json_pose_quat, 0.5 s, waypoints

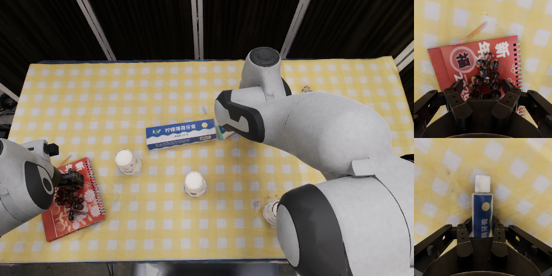R 634 -108 22, 0 0 -100, -81 -59 0, 33. L 354 438 31, 0 0 -100, 31 -95 0, 76. Camera 216 -13 864, 37 4 -93, 8 -100 -1
{"right": {"position": [0.634, -0.108, 0.022], "rotation": [0.000, -0.891, 0.454, -0.001], "gripper": 0.033}, "left": {"position": [0.354, 0.438, 0.031], "rotation": [0.000, -0.988, -0.156, 0.000], "gripper": 0.076}}

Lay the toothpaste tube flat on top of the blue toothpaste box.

{"right": {"position": [0.634, -0.102, 0.090], "gripper": 0.000}, "left": {"position": [0.353, 0.437, 0.103], "rotation": [-0.001, -0.988, -0.156, 0.000]}}
